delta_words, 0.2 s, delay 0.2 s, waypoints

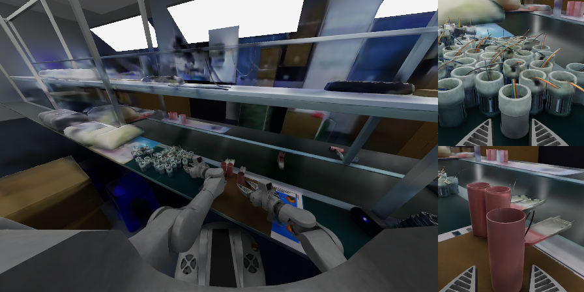R 146 547 507, -43 34 84, 89 0 45, 51. L -217 560 682, -65 35 67, 72 0 70, 36. Base. Camera 584, 1 50 87, 100 -1 0

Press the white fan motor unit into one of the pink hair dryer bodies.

R left 6 down 6 away 15 tipaway 0 open 1 L left 11 down 3 away 15 cw 1 open 2
